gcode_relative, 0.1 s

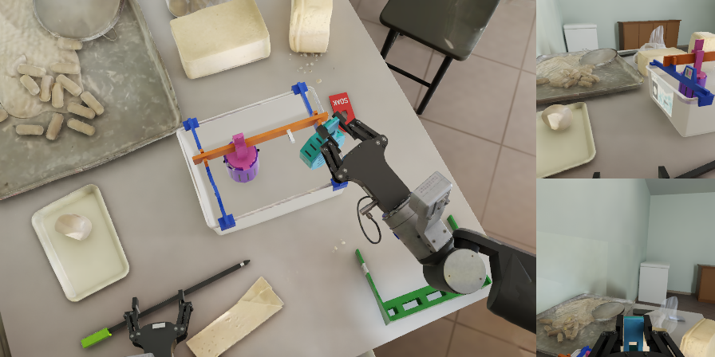R 433 -171 298, 93 32 20, 32 -95 3, 22. L 341 162 49, 92 -23 -31, -24 -97 0, 70. Camera 181 27 968, 30 -12 -94, -38 -93 0

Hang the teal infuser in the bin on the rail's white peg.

T1 G91 G1 X-0.5 Y5.7 Z2.3 A0.5 B-0.2 C0.7 S0.0
T2 G91 G1 X0.0 Y0.0 Z0.0 A0.0 B0.0 C0.0 S70.4
